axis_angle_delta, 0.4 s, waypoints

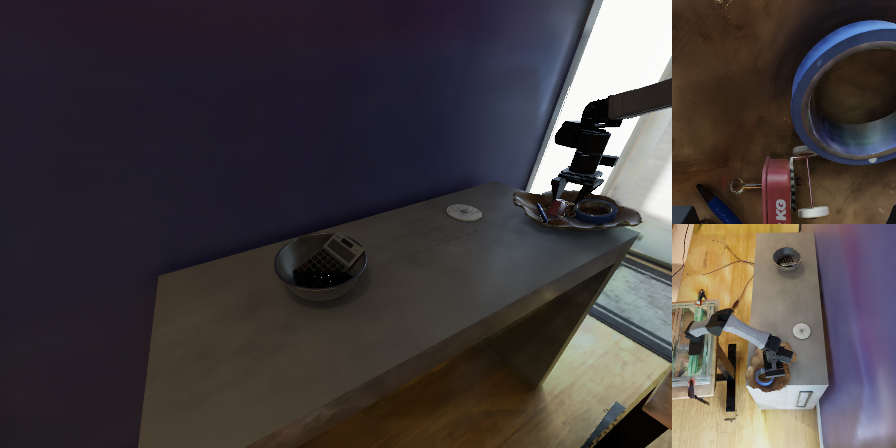R 412 -139 60, -4 1 -100, -100 -8 4, 41. Camera 129 759 431, 75 -41 -51, -50 -87 -3

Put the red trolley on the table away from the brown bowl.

position: 0.7 -0.1 0.0; rotation: -0.18 -0.96 0.21 2.3; gripper: 4.3
